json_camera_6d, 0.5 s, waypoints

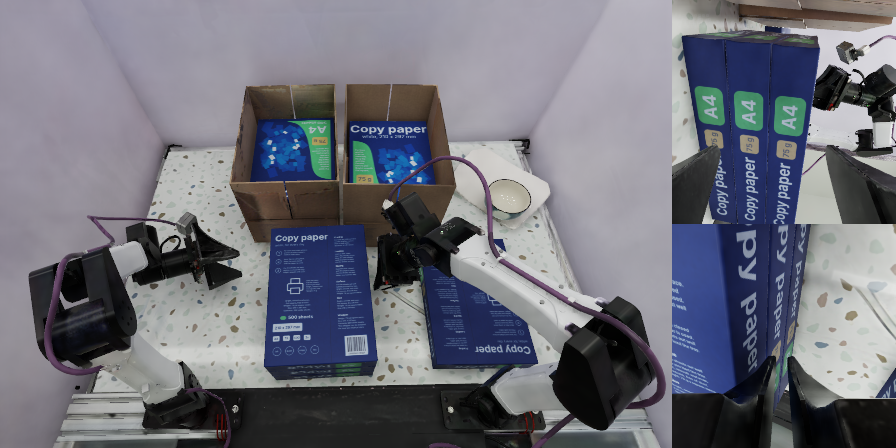R 93 127 783, -39 29 88, 92 8 38, 13. L -227 86 818, 91 -23 36, 16 -60 -78, 86. Camera 851, -2 -54 -84
{"right": {"position": [0.093, 0.127, 0.783], "rotation": [-0.040, -0.955, 0.295, 0.922, 0.079, 0.380], "gripper": 0.013}, "left": {"position": [-0.227, 0.086, 0.818], "rotation": [-0.394, -0.768, 0.505, 0.161, -0.598, -0.785], "gripper": 0.086}}

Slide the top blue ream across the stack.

{"right": {"position": [0.058, 0.109, 0.774], "rotation": [-0.023, -0.963, 0.267, 0.882, 0.106, 0.460], "gripper": 0.013}, "left": {"position": [-0.227, 0.085, 0.818], "rotation": [-0.394, -0.770, 0.503, 0.165, -0.597, -0.785], "gripper": 0.087}}
